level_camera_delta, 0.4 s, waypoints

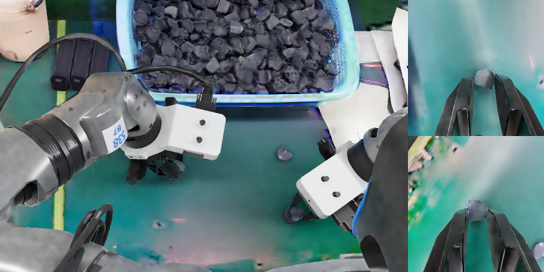R 252 681 175, -41 86 -30, -57 1 82, 16. L 91 683 223, 49 86 -10, -17 -2 -98, 18. Camera 718, 17 92 35, 98 -18 0

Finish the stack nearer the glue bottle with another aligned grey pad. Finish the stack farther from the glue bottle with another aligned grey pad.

R500500501501500500498 L500500500500500500490
